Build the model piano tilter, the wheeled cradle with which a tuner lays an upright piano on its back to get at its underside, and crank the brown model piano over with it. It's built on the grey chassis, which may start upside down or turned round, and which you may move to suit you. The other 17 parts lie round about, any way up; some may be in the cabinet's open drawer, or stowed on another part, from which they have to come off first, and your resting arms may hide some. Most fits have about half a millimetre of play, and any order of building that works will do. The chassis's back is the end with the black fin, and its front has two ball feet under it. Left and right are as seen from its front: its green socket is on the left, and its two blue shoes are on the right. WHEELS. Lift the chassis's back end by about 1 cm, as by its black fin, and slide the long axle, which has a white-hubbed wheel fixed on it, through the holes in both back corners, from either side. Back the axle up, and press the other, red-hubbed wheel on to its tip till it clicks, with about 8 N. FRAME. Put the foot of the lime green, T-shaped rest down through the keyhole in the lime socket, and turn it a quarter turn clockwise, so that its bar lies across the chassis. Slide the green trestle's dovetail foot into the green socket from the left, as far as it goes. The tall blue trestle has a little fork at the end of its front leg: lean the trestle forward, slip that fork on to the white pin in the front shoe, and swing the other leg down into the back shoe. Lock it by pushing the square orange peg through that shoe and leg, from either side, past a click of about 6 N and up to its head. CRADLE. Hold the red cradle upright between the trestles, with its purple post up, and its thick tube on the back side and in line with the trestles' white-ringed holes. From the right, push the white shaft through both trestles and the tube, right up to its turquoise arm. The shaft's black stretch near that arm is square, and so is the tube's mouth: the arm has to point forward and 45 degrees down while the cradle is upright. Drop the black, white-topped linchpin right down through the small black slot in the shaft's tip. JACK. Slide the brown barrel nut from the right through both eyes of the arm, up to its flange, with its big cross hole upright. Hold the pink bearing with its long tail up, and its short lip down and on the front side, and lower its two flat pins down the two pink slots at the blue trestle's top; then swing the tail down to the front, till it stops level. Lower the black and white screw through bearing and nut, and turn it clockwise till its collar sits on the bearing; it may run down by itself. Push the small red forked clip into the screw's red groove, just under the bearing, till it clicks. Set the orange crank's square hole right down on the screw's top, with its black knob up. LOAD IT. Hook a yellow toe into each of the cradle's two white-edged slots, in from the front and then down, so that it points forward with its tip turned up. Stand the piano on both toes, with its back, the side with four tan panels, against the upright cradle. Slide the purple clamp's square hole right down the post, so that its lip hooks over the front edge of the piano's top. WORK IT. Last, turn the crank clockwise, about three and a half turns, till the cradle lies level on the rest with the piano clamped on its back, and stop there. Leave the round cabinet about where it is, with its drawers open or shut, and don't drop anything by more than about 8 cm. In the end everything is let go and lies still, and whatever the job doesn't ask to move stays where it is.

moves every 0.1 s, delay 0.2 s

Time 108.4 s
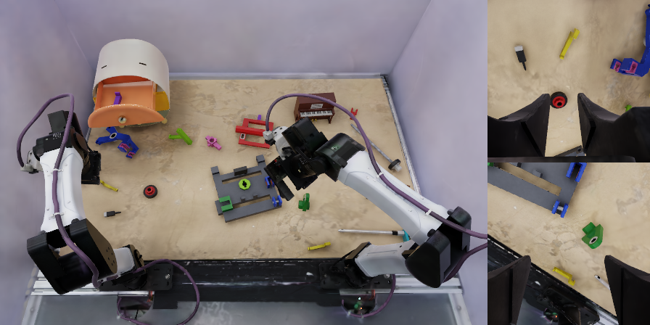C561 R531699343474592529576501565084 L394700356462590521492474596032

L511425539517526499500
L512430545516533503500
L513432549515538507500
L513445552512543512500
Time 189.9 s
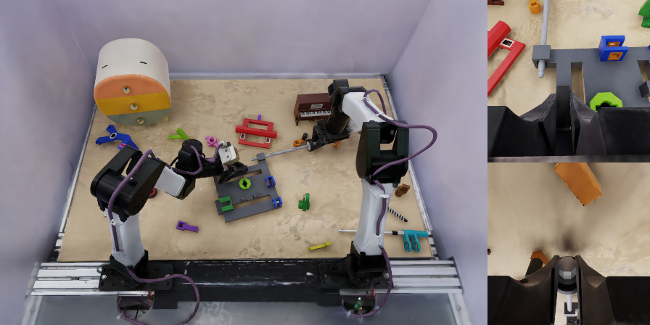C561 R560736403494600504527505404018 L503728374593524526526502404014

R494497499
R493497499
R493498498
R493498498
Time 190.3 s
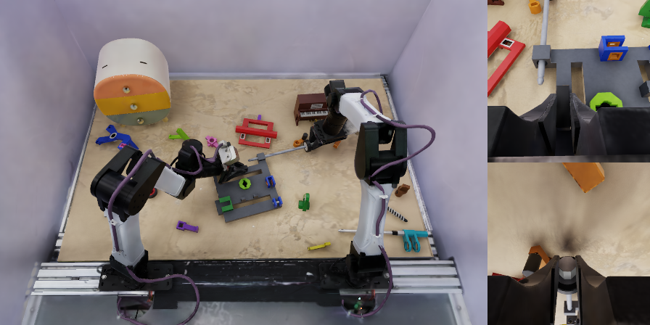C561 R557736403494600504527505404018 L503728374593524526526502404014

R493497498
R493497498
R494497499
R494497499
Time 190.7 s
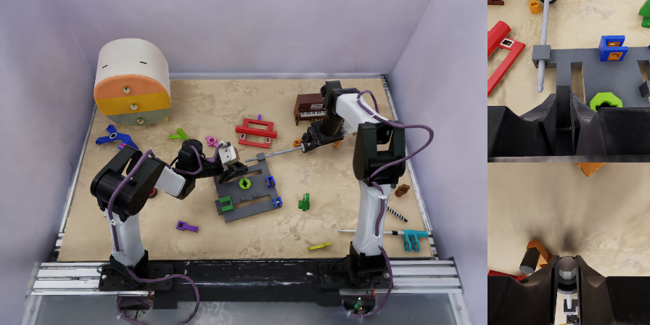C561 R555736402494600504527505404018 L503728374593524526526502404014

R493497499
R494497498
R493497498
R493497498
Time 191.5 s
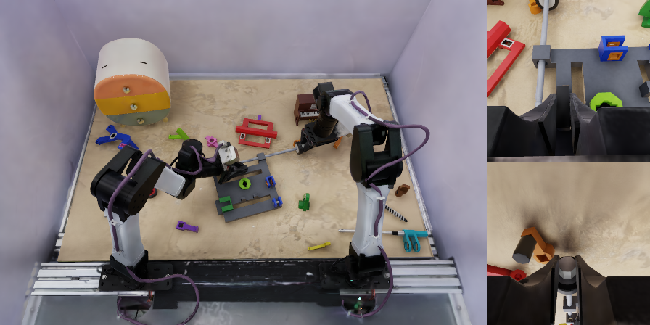C561 R550736400494600504527505404018 L503728374593524526526502404014

R493497498
R493498498
R494498499
R494498499
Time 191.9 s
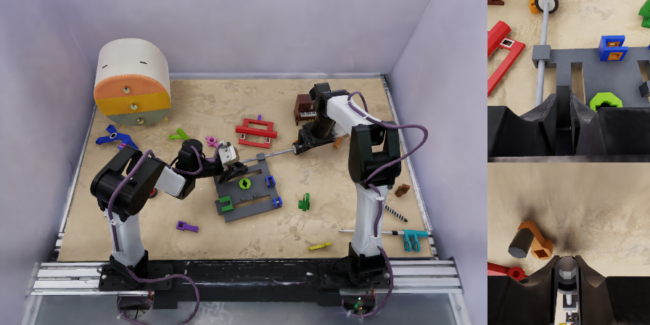C561 R547736400494600504527505404018 L503728374593524526526502404014

R494498498
R494498498
R493498498
R493498499
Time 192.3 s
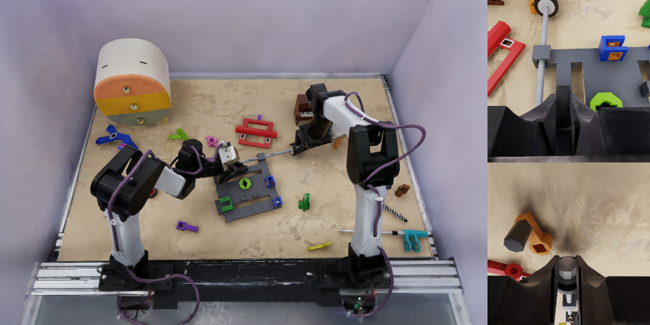C561 R545736399494600504527505404018 L503728374593524526526502404014

R494498499
R494498499
R494498498
R494498498
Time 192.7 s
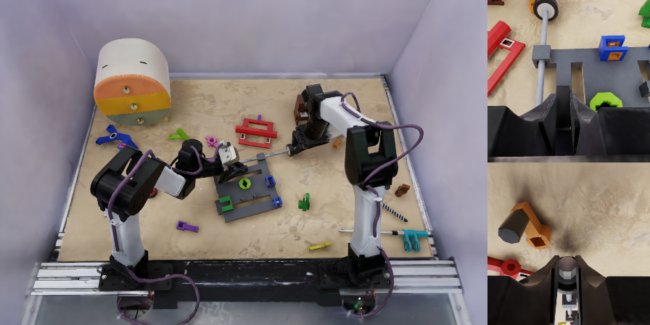C561 R542736398494600504527505404018 L503728374593524526526502404014

R494498498
R493498499
R494498499
R494498499
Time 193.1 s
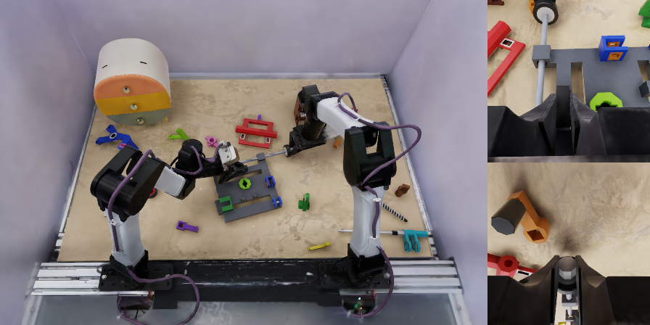C561 R540736397494600504527505404018 L503728374593524526526502404014

R494498499
R494498499
R494498499
R493498499
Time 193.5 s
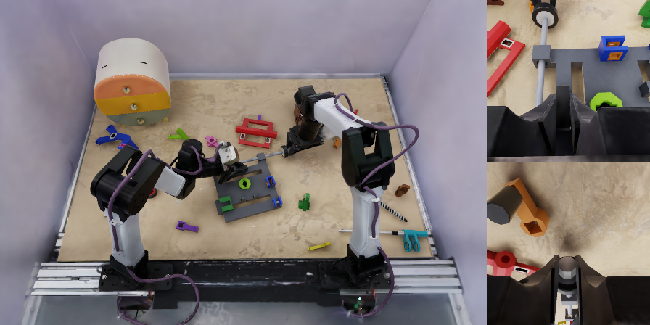C561 R537736397494600504527505404018 L503728374593524526526502404014

R494498499
R497498499
R499498500
R501499501
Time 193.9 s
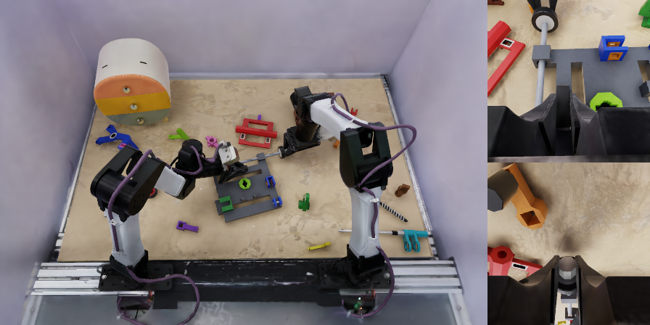C561 R535736396494600504527505404018 L503728374593524526526502404014

R502498501
R502498501
R502498501
R502498501
R502499501
R502499501
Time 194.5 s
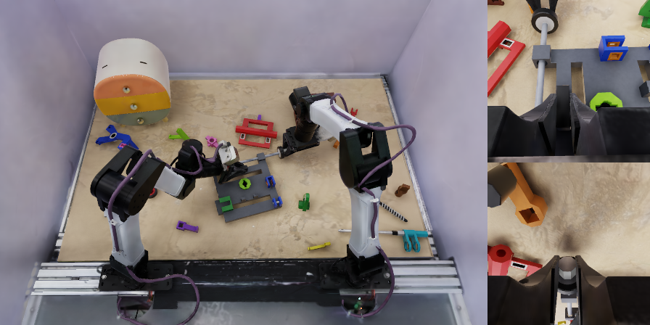C561 R535736396494600504527505404018 L503728374593524526526502404014

hold
hold
hold
R498500500
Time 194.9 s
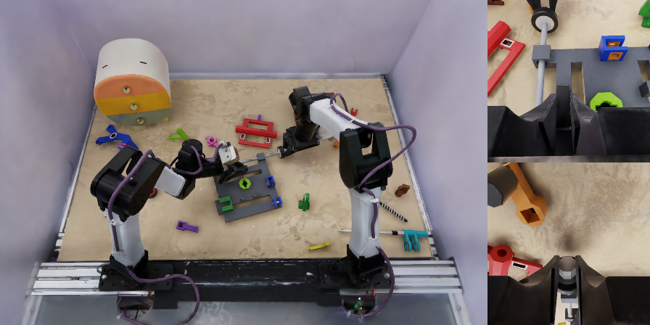C561 R535735396495600505527506404018 L503728374593524526526502404014

R495500498501500498490
R493500498
R491500497
R489501496
R491501497
R491501497
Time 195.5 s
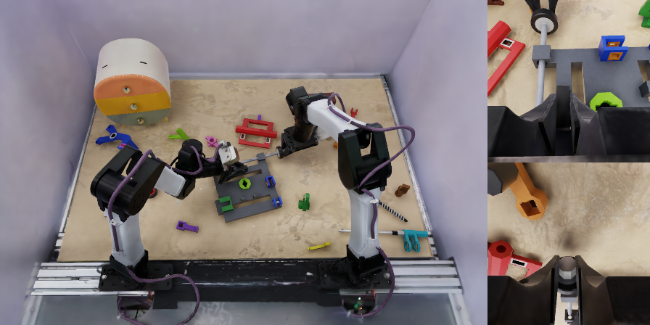C561 R533735396497600506527506404018 L503728374593524526526502404014

R490501497
R488501496
R486501496
R484501495
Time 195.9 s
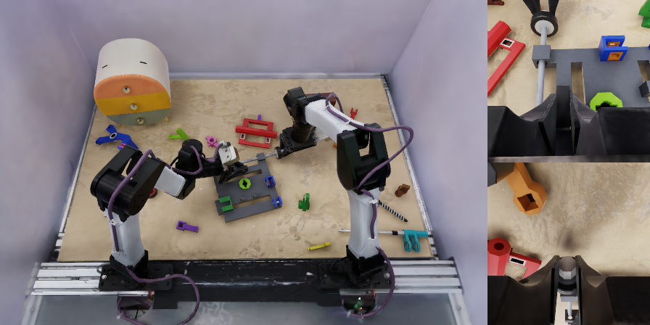C561 R532735395498600506526506404018 L503728374593524526526502404014

R484501496
R484501495
R483501496
R484501496
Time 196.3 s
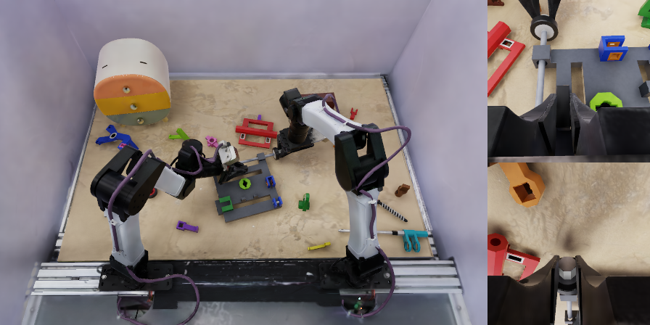C561 R530735394499600506526506404018 L503728374594524526526502404014

R483501496
R482501496
R485501496
R485501497
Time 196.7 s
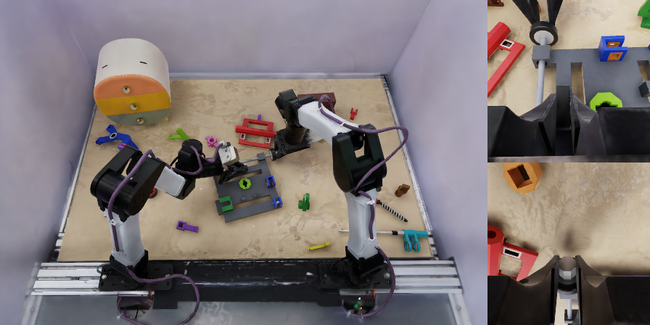C561 R527735394499600507526507404018 L503728374594524526526502403014

R485501497
R485501497
R487501497498499502490
R490501498498499502490
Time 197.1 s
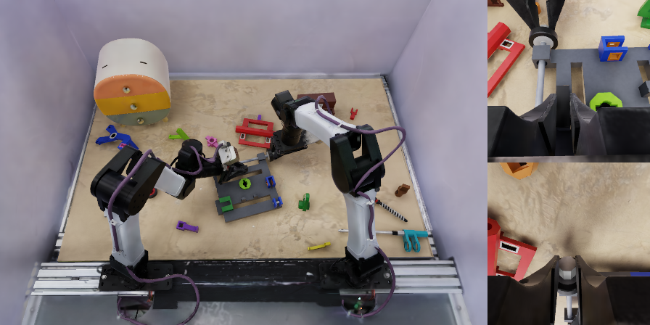C561 R525735393499600507526507404018 L503727374594524526526502403014

R491501498498499502490
R492501499498499502490
R492501499498499502490
R493501499
R493502499
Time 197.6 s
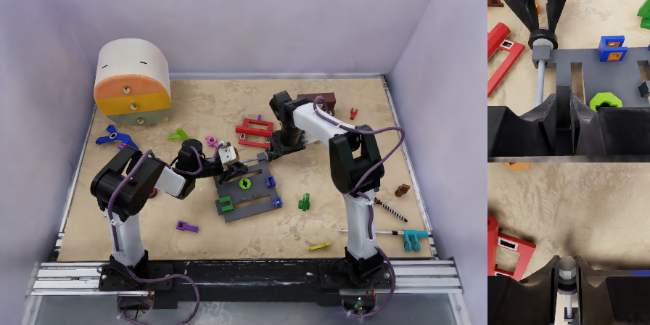C561 R524735392499600507526507404018 L503727374594523526526502403014

R493502500
R493502500 L499501499499500500514
R495502500 L499500499499500500514
R497502501 L499500498499500500513
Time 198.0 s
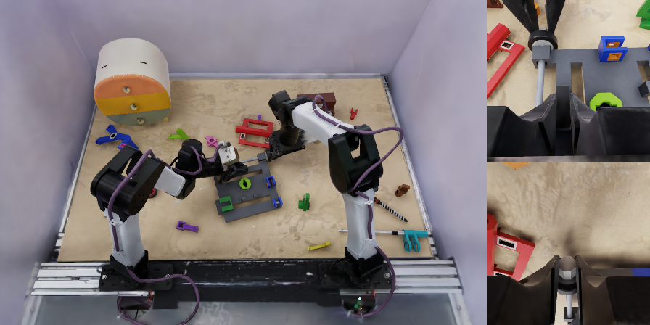C561 R523735392500600506526506404018 L503727374594523525526502403014

R500502501 L500502496
R500502500 L500504495496500500500
L499504495496500500500
L499505494495501500500
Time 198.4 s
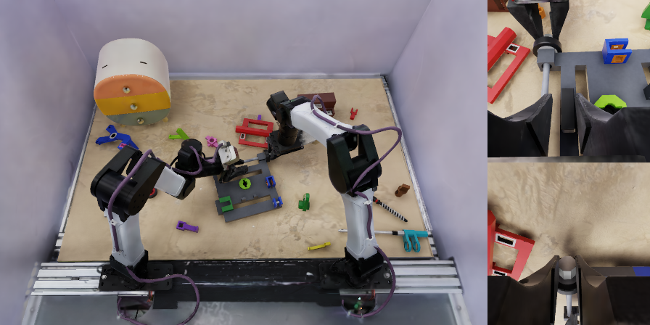C561 R522735392499600506527506404018 L503726375594522527527506404026

L499506494495501501500
L499506494495501501500
L500505493495501501500
L499505494496501500500
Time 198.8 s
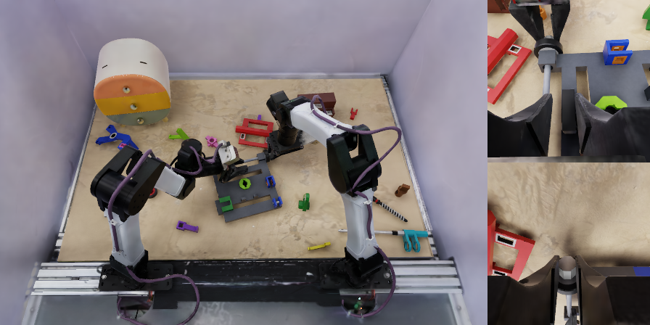C561 R522735392499600506527506404018 L503726375594522528527506404026

L499504495497501500500
L499502496
L501501497
L501500498
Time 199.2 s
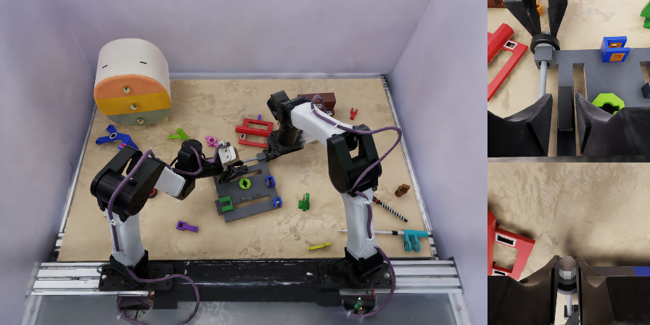C561 R522735392498600506527506404018 L503727374594523527527503404026

hold
R501501499
R501501499
R502501499
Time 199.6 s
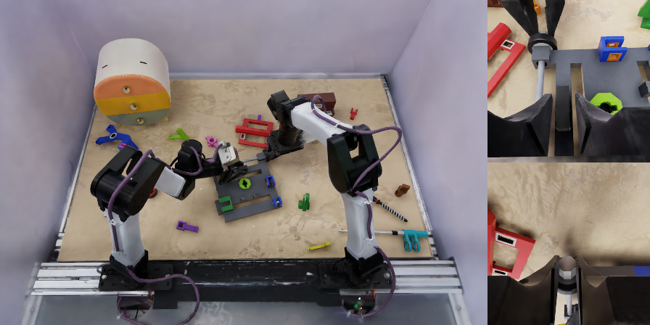C561 R522735392498600506527506404018 L503727374594523526526502404026

R501501499
R501501499
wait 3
L497494500
L495487500
L489476498499498501500
L485467496498497502500
L467469494489489510500
L452477493480482517500
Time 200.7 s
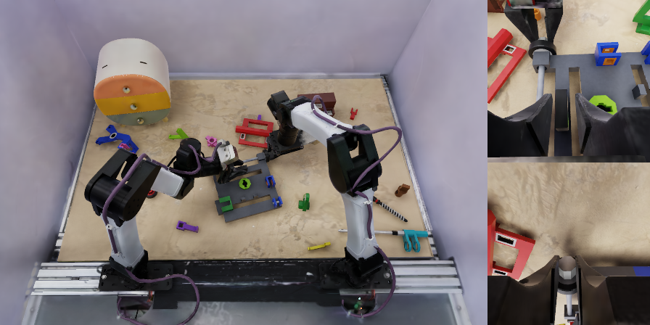C561 R522735392498600506527506404018 L503722373594523526526503403026

L438491492471476525516
L431501493466472530516
L426512492462471534512
L422521486459472537500
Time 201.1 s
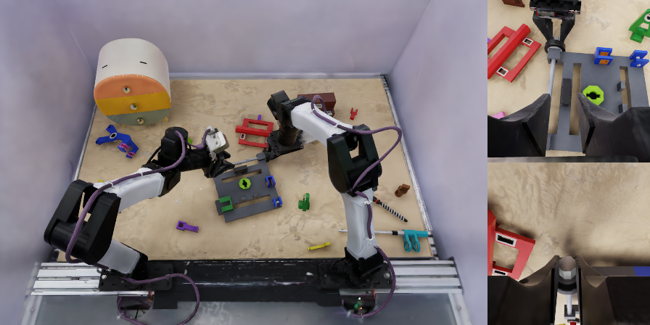C561 R522735392498600506527506404018 L492708371587534535539496408036

L419526480458473539500
L417526476459475540500
L417531474458478541500
L416535473458480541500
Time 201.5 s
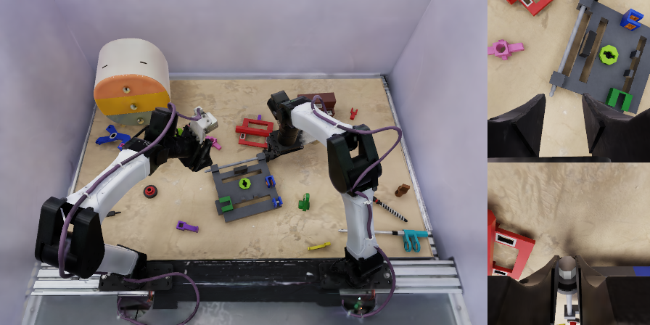C561 R522735392498600506527506404018 L473706372563567540564484425042

L415538472458482541500
L415537471458485540500
L421534473461489537500
L428530475464492533500
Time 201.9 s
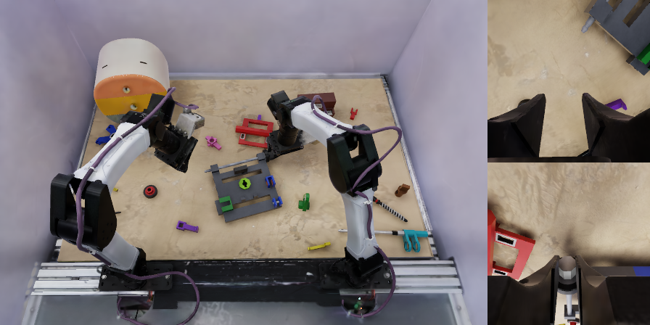C561 R522735392498600506527506404018 L449717368524596515585486449042

L441522479471495527500
L451516482476498522500
L467506488484500515500
L477500491489501511500
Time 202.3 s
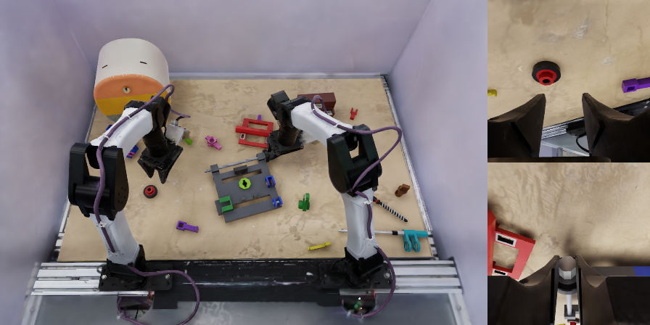C561 R522735392498600506527506404018 L434726364503599489591493459042

L485497493493502507500
L488497495494502506500
L489498495494502505500
L490498495494502504500
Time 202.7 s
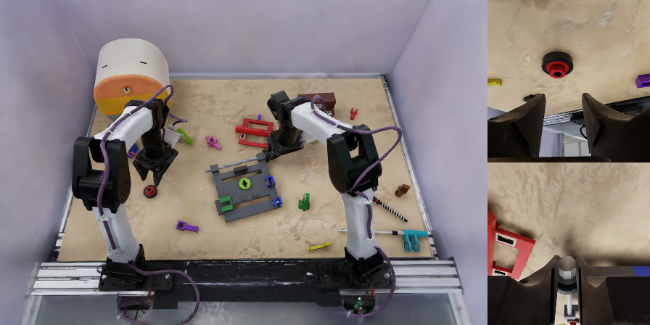C561 R522735392498600506527506404018 L430728362495598483592497460042

L491499495495502504500
L493500495496501502500
L496500497497501501500
hold
